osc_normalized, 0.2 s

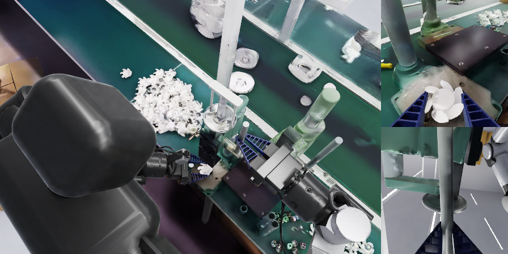R 349 -113 420, 3 100 -4, -99 2 -13, 14. L 341 -31 49, 72 -63 -28, -66 -75 -1, 45. Camera 46 -258 1062, 32 34 -88, 72 -69 0

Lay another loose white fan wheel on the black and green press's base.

[0.000, 0.000, 0.000, 0.000, 0.000, 0.000, 1.00, 0.018, -0.026, -0.023, 0.000, 0.000, 0.000, 0.18]
